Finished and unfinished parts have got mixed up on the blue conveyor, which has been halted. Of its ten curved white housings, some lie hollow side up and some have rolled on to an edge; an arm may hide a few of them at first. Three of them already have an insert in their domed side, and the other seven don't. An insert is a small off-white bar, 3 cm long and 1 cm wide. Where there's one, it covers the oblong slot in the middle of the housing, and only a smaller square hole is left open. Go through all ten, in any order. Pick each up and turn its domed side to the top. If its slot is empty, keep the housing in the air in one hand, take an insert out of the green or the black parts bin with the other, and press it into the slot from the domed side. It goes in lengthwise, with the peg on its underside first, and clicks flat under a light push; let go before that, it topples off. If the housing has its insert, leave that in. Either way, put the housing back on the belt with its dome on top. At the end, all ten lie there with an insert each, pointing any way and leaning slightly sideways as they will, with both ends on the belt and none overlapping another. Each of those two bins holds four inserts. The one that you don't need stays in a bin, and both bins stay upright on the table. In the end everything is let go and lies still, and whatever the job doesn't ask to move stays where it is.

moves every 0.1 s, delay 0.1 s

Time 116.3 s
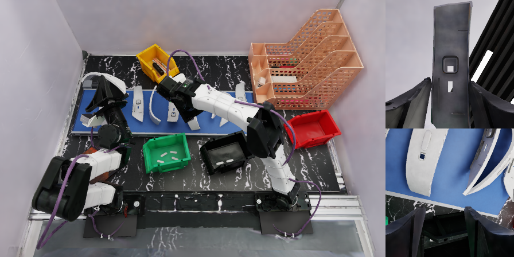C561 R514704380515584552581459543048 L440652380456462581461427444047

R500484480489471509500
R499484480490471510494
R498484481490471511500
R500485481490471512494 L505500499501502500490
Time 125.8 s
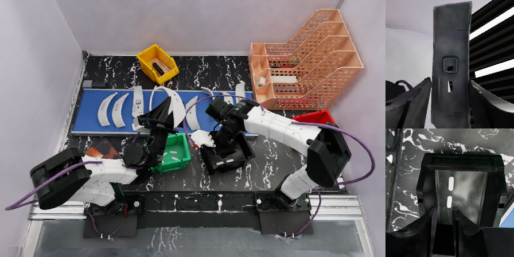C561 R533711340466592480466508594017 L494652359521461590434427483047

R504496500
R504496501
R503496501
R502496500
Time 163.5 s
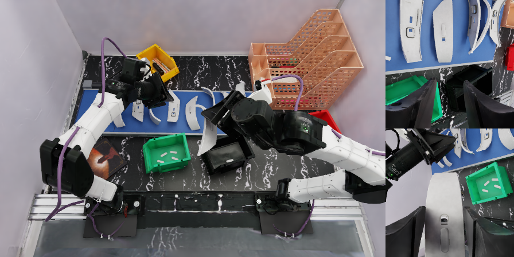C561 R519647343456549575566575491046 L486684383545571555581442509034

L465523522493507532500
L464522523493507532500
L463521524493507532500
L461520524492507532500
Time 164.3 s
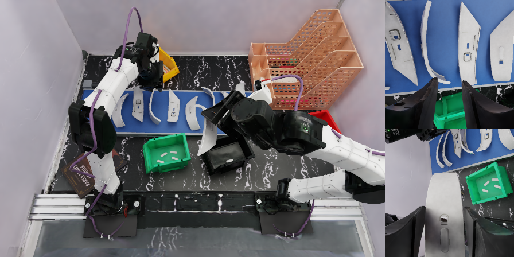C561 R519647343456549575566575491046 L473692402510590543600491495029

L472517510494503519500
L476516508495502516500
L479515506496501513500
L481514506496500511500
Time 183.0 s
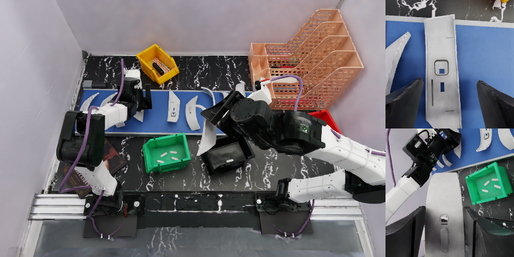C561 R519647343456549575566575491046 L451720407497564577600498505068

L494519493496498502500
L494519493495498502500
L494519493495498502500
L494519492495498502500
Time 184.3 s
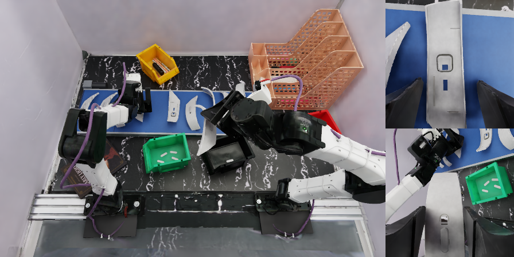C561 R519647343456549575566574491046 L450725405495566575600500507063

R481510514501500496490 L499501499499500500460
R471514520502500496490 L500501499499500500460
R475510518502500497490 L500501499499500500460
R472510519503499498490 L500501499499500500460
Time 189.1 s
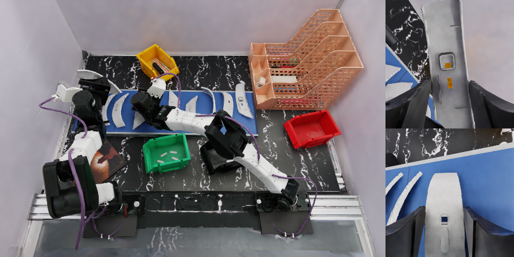C561 R454721407473542587589545506046 L423681401470511595546415524048

R489500495500497503490 L498451495530486483490
R489500495499497503490 L498457495526490487490
R490500496499497503514 L498462494524491488490
R492500498499497503513 L498468494521492488490
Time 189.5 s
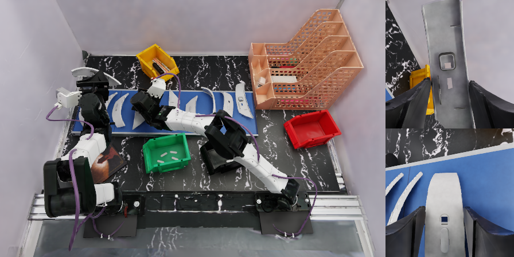C561 R454721407473541587589546506046 L423674401460499592533406513048

R492500498499497503513 L500472495520492488490
R492499498500497503500 L501477496516495491490
R492499498500498503500 L502478495516496491490
R493499499 L500478494517495491490
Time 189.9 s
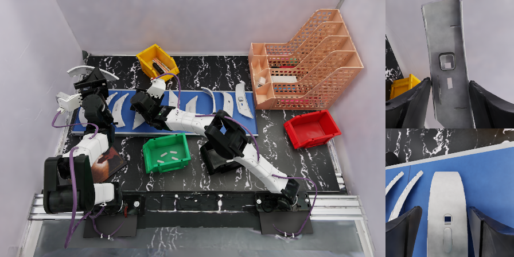C561 R454722407472542587588546506057 L421669400451491587522402502048

R495499499 L502479494516496491490
R496497499 L503481495514497493490
R496495499 L503482495513498494490
R497495500 L503484496511499496490
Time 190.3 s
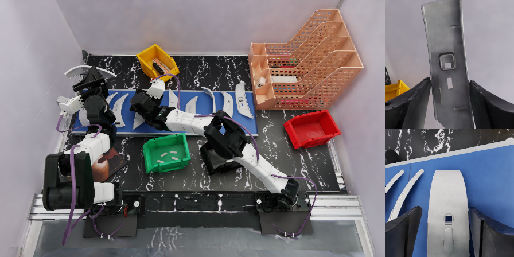C561 R453723407471542586588547507057 L420666399445487582515401494048

R498496499 L505487497508501497490
L506489497507502498490
L507489498506502499490
L507490498506503500490
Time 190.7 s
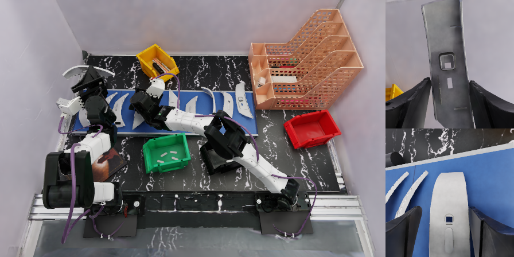C561 R452721407470541586587548507057 L419665399442486580512401491048

L507490498505502500490
L504493498503502500490
L503496500
L501498500
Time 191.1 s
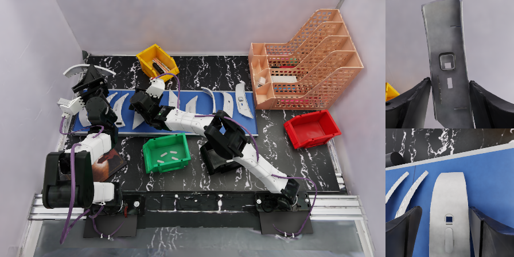C561 R452721407470541586587548507058 L420663398443483580512402487048

L501498500
L502498500
L502498500
R502501501 L502498500
R502501501
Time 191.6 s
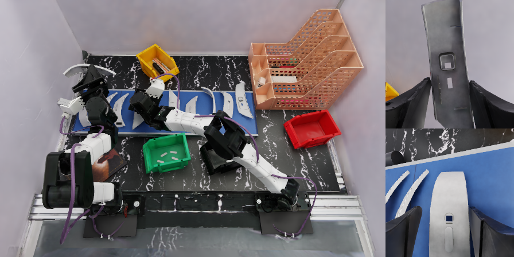C561 R452721407470541586587548508058 L421663398443482580512402487048

R502501500
hold
R502501500
hold
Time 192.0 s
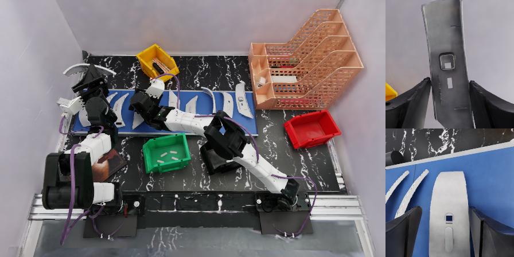C561 R452721407470541586587548508058 L421663398444482581512402486048

hold
hold
R500498501
R500498501
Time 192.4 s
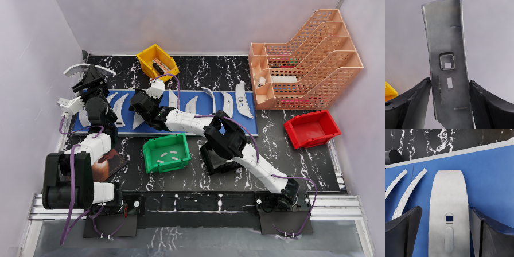C561 R452722407470541586587548507058 L421663398444482581512402486048

R500498501
R500498501
R500498501
R500498501
R501495501
R502492501
R503483501500499499500
R504474501
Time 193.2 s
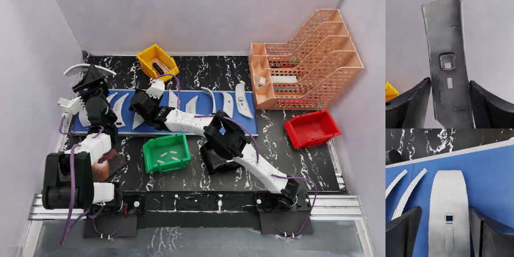C561 R452722407470541586588548507058 L421663398444483581512402487048

R508462499499496498500
R510447499499493497500
R515440494498488495500
R518439489498484492500
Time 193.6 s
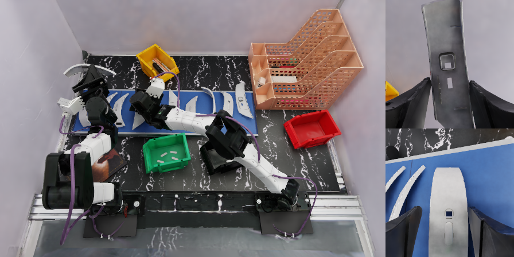C561 R454719405470544584589545509058 L421663398444483581512402487048

R527450484497481489495
R532466478496480486495
R535481474495477484493
R535487472495474483500
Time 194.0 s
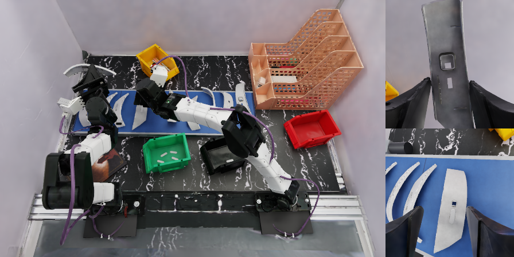C561 R461704401462549578590538520053 L421663398444483581512402487048

R536489471495472484494
R537489471496472485500
R538489471496471486494 L505499498501501499490
R537490470497470486500 L511499495502503498490
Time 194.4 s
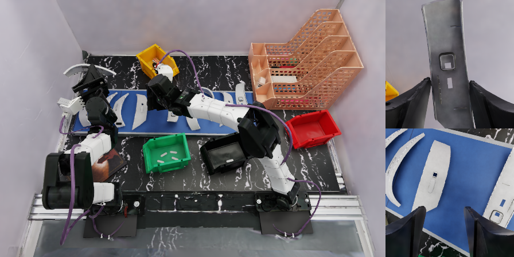C561 R472703394455560566589525538047 L421663398444483581512402487048

R536492470497470487495 L524499489505508496490
R537495469496470487500 L533501483506511494490
R528495475497476490500 L527505484505509494490
R526496477497478492500 L528506483505510493490
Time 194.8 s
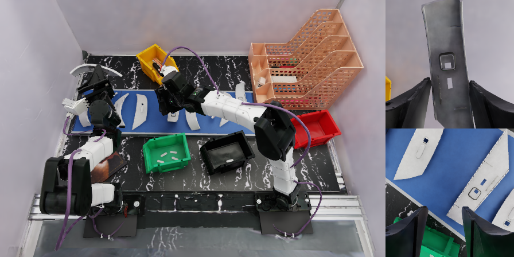C561 R482702388450567554582517555042 L427661396449481584509402483048

R525497477497479493500 L529504481506510492490
R527499475497479492500 L533506478506512491490
R530496476497478493493 L537504476507513490490
R531495475498477493493 L534503476507513490490
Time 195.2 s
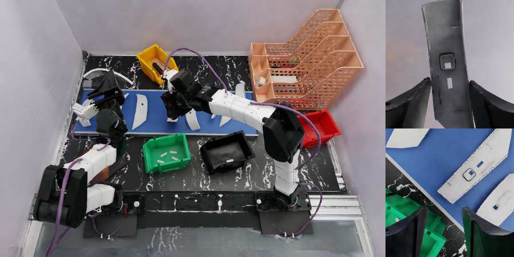C561 R490703382448574542571511569041 L441662391462479590500403477048

R530495475497478494495 L530504477506512490490
R532496473497477493500 L530503476506512490490
R532496471497477493500 L531502475506513489490
R532498471497477494500 L530503477505512490490
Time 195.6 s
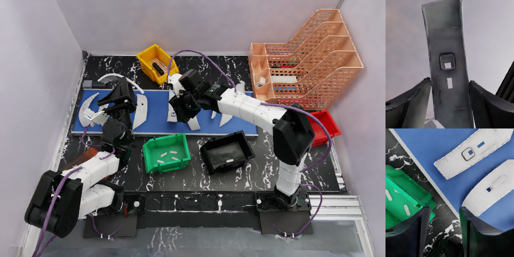C561 R499703376447579532559507580036 L453661384476475594488405472048

R534498470497477494494 L529503476504512489490
R535498470497476494494 L528502475504513489490
R533498471496478495495 L526501476504512490490
R534499469496477495500 L526501475503513490490
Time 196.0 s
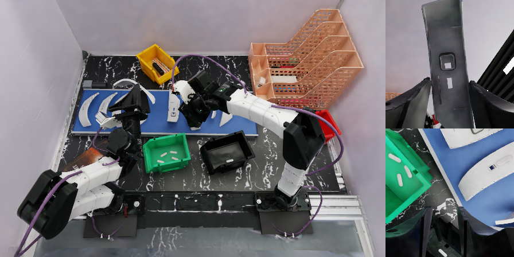C561 R508703370448583522544504590030 L466660376490472596475408471048

R536500467496476494500 L527501475502513490490
R535501468496478495500 L525502476502512490490
R536501467496477495494 L525502475501513490490
R537501466496476495494 L525502475501513490490
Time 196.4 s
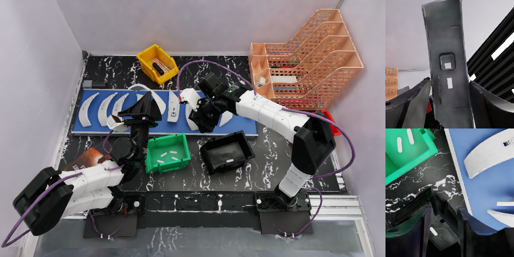C561 R518703364451587512528502596029 L477658368504469595463411472048

R534501468495478495495 L523504478500513492490
R536502466495477495500 L525504476499514492490
R537503465494477494500 L525503475499514492490
R535504466494478495500 L524504477498513493490
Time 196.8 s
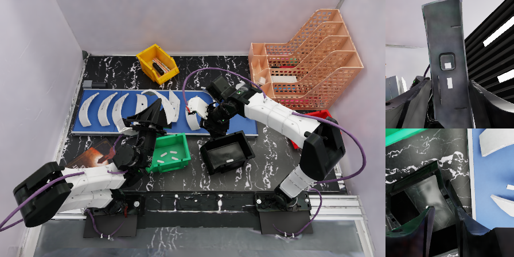C561 R528703358456590504510501599024 L486656360517466592451416477048

R534504466494479495500 L526503477498514494490
R534506466493479496500 L526501477498514493490
R531506468493480496500 L523499479499513493490
R526508471492483497500 L527496476499515492490
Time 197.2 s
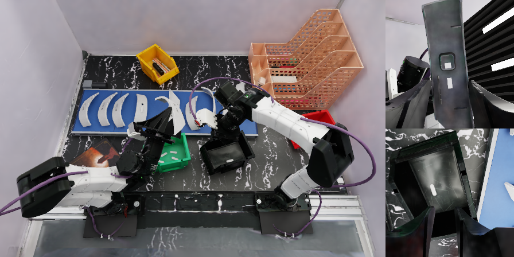C561 R536704352462592497495501600024 L494656353529465589445418485048

R520510475493485499500 L525492476499515491490
R517511477492488500500 L525488476499515491490
R512507480493491501500 L517491483499510493490
R506504484493494502500 L515493486499509494490
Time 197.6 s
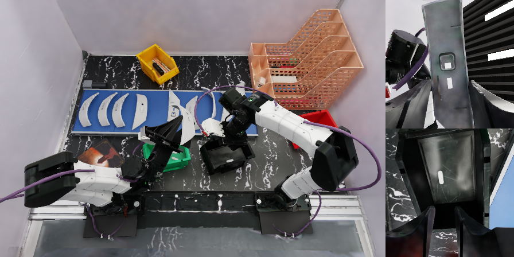C561 R544708348468594490481504598024 L504655344542464583438421497048

R503503485494495502500 L513496487499508495490
R502504485493497502500 L514497487499508496490
R502504486493497502500 L513496488500508496490
R501503488494498503500 L511496490500507496490
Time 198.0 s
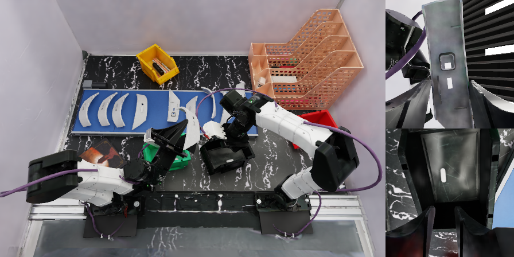C561 R545709347469594489478505597024 L507653339547463580436423502048

R501503488494498503500 L509497492500506497490
R500502488494498503500 L509497491500506497490
R499501489495498503500 L510497490500506497490
R498500490495498504500 L510497490500506497490
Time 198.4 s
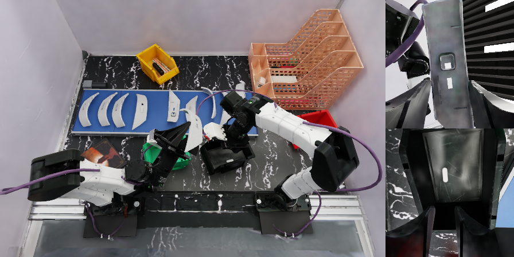C561 R546710346470594488478505597024 L509653337549462579434425505048

R499499490495498504500 L509498491500506498490
R499499490495499503500 L506498494500504498490
R499499490495499503500 L505498496500503498490
R500499492496499502500 L504498497500503498490
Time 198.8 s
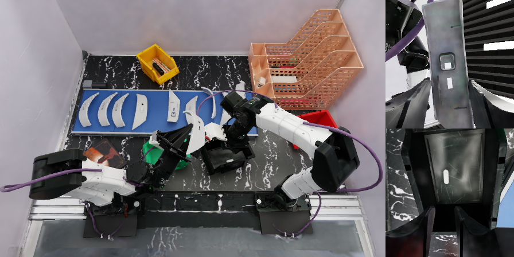C561 R545710345468594487477506597024 L511652336551462577434426507048

R501500493496499501500 L504499498500503499490
R502500496 L504500498
R502500497 L504500498
L504500498
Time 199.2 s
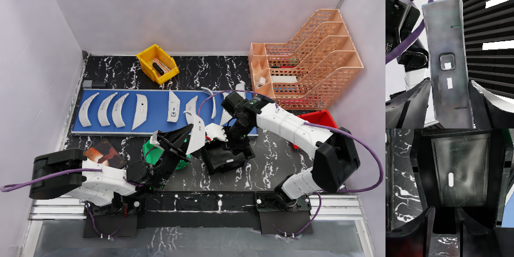C561 R545710344466593483476509597024 L511652335551461577433426508048

L503501499
L503502499
L502502500
L501502500
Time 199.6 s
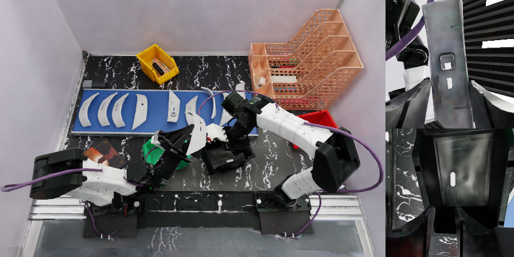C561 R545710343466593482476510596024 L512652335552461576432427509048

hold
hold
R501507502502501496494
R502514503503502492494
R502528505505502487494
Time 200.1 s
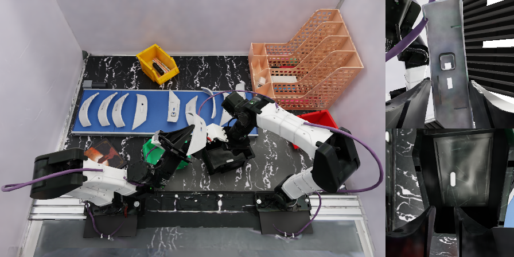C561 R545710343467593482476510597021 L512652335553461575433426509048

R500538507506502484500
R499534507505501486500
R499532509506502490500
R498527510506503494500
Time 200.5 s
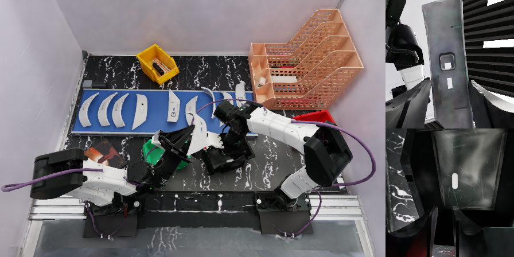C561 R546719342479596483476512596017 L512652335553461575433426509048

R497527509506502495500
R496526507504502496500
R496522507504502497500
R496519506504502498500
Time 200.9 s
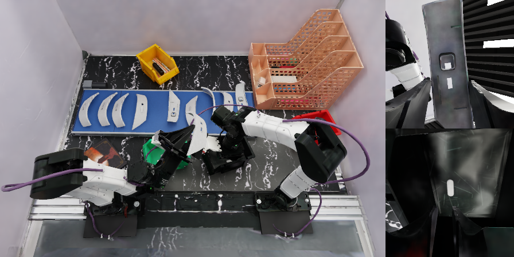C561 R546726343482597485477510597017 L512652335553461575433426509047

R496516505504501498500
R497515504503501498500
R497512504502501498500
R497512503501501499500
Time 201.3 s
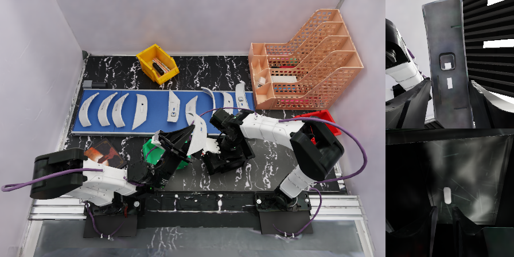C561 R546729343482597486477509597017 L512652335553461575433426509047

R496512502500501500500
R497512501500500501500
R497510501
R497508501
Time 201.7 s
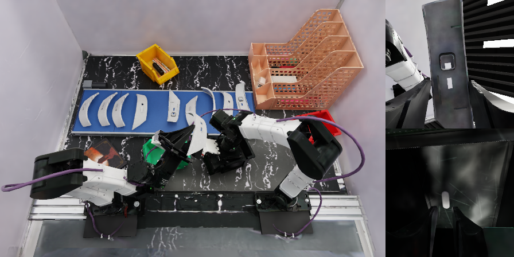C561 R546731344482597487477509597017 L512652335553461575433426509047

R496506502
R497506501
R498506501
R498505501
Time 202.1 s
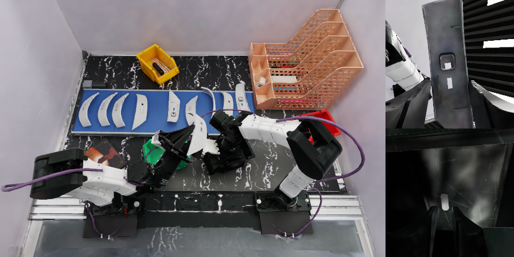C561 R545732344481597487477508597017 L512652335553461575433426509047

R499505500
R499503500
hold
hold
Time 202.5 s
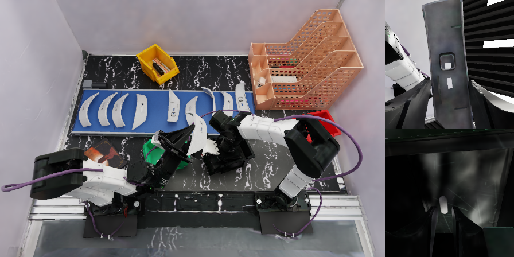C561 R545733344481597487477509597017 L512652335553461575433426509047

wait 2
R498501499
R496502499
R496505499
R496506499
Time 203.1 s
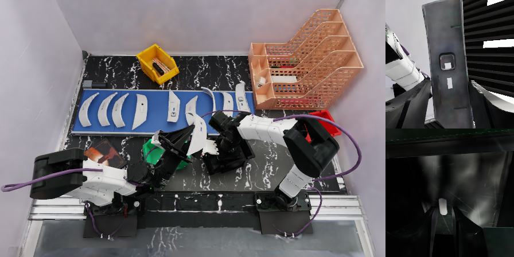C561 R545734344481597487477509597017 L512652335553461575433426509047

R497506500
R498507500
R498507499
R498507499
R498506499
R498506499
R498506499500500500495
R498506499500500500495
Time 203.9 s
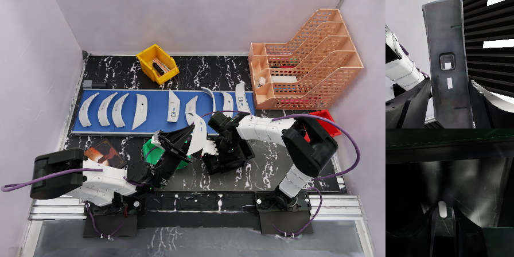C561 R544734344482597486477509597017 L512652335553461576433426509047

R498506499500500500494
R499506498
R499505498
R500505497
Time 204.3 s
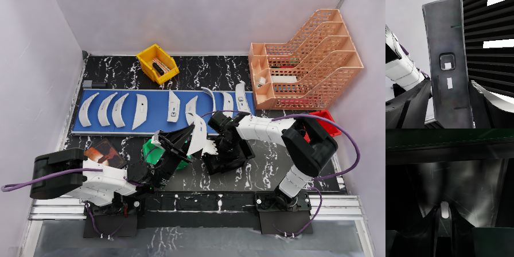C561 R544734345481597488477508597011 L512652335553461576433426509047

R500505497
R500505497
R500505497499500500489
R500505497499500500489
R500502497499500499492
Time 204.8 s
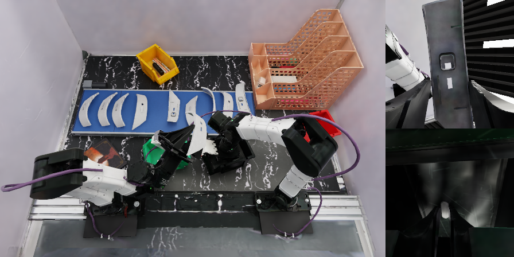C561 R544734345481597488477508597009 L512652335553461576433426509047

R500499498499500499492
R500490499499500499492
R500481501
R501465502
R500450504
R501439504
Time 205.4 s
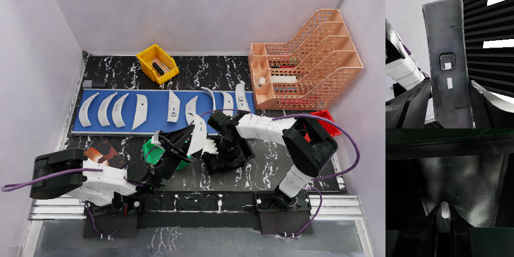C561 R544731345483598486477510597009 L512652335553461576433426509047

R504434502
R507444498
R509456496
R511472495
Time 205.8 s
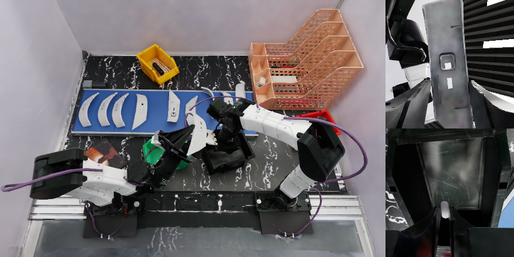C561 R542717346481597488477508597009 L512652335553461576433426509047

R509480497
R506484500
R503484502
R501484504502500503492
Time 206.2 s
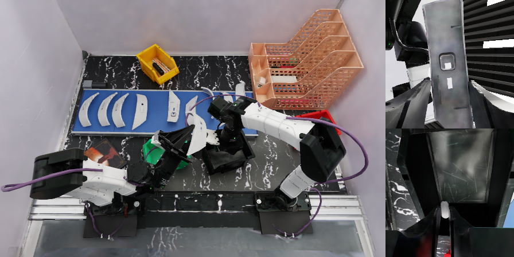C561 R544715344484597484477512597009 L512652335553461576433426509047

R501484504503500503492
R500486504503500503492
R500491502
R501497500
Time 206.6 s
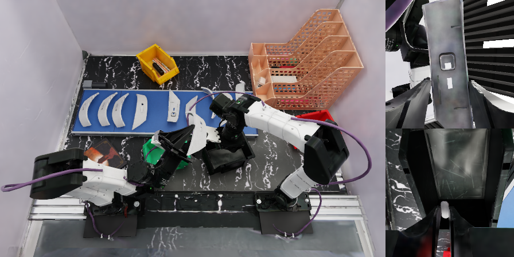C561 R544711345481597487477509597009 L512652335553461576433426509047

hold
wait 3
R502500499499502500492
R504499498498504501492
R509495495496509502492
